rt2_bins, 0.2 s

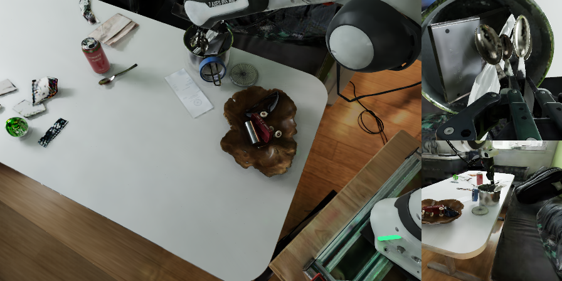R 820 -26 137, 28 -9 -96, 86 46 21, 12. Camera 205 448 803, 35 -29 -89, -65 -76 -1

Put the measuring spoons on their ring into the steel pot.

0 126 127 134 122 125 129 255
